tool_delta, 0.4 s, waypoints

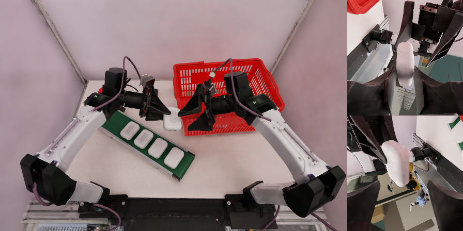R 32 534 347, -93 37 7, 36 93 -3, 87. L -37 532 378, 96 28 3, 28 -96 3, 27. Camera 872, -2 83 56, 100 2 0

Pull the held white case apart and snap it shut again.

R505490510537491496499 L493506503479498505473
